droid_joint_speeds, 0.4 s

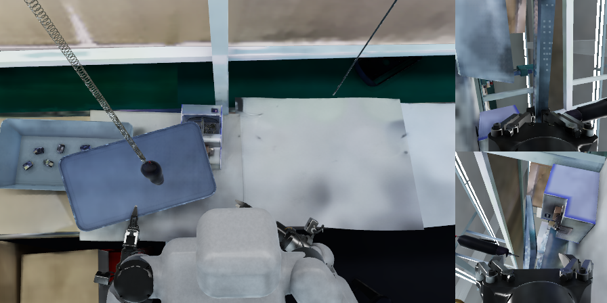R joints 58 -59 -147 128 78 -21 -47, 208 -48 119, 56 81 18, 30 0 -95, 87. L joints 137 -67 -36 -120 -103 -5 65, 201 254 120, 94 -17 31, -32 -6 95, 8. Camera -7 -13 1654, 24 -1 -97, -2 -100 0

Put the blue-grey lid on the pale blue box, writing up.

[0.00, 0.00, 0.00, 0.00, 0.00, 0.00, 0.00, 0.00, 0.06, 0.02, -0.14, 0.04, -0.08, 0.02, 0.07, 1.00]
